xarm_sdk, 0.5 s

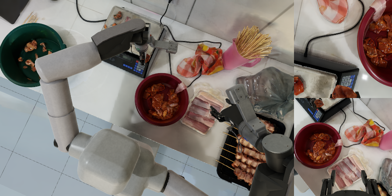R 343 -273 408, 39 35 -85, 73 -68 6, 55. L 478 90 174, 0 -5 -100, -96 -27 2, 47. Camera 190 -41 1078, 11 4 -99, 38 -93 0
right.set_servo_cartesian([343.3, -272.7, 408.0, 175.6, -31.4, 49.5])
right.set_gripper_position(669)
left.set_servo_cartesian([477.6, 89.6, 174.3, 179.0, -2.8, -74.5])
left.set_gripper_position(566)

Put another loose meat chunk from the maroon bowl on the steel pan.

right.set_servo_cartesian([343.4, -272.7, 408.1, 175.7, -31.3, 49.4])
right.set_gripper_position(671)
left.set_servo_cartesian([520.9, 113.1, 161.6, 176.5, -2.7, -59.8])
left.set_gripper_position(528)
